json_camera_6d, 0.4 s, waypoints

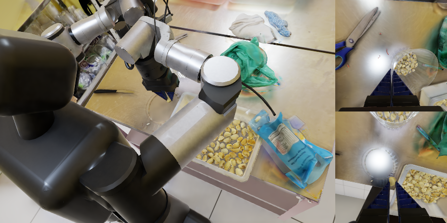R 6 -48 867, 29 45 84, 94 2 -34, 17. L 11 -232 1007, 50 36 79, 76 26 -60, 5. Camera 814, -29 -44 -85
{"right": {"position": [0.006, -0.048, 0.867], "rotation": [0.173, -0.893, 0.415, 0.940, 0.025, -0.339], "gripper": 0.017}, "left": {"position": [0.011, -0.232, 1.007], "rotation": [0.419, -0.896, 0.147, 0.759, 0.257, -0.599], "gripper": 0.005}}

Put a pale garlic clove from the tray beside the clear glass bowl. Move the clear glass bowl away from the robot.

{"right": {"position": [-0.001, -0.028, 0.941], "rotation": [0.277, -0.887, 0.369, 0.916, 0.128, -0.380], "gripper": 0.000}, "left": {"position": [0.011, -0.230, 1.010], "rotation": [0.420, -0.894, 0.155, 0.763, 0.256, -0.594], "gripper": 0.030}}
